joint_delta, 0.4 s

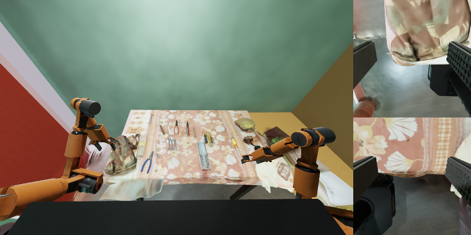R joints 121 -66 -84 -117 30 133 9, 363 -404 156, 24 1 -97, -2 -100 -1, 72. L joints -118 -88 103 -109 -12 138 -21, 442 402 167, -4 1 -100, 2 -100 -1, 73. Torso joints 30. Base. Camera 55 -1 791, 73 -1 -69, -1 -100 0

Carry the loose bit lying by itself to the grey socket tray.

B520499500
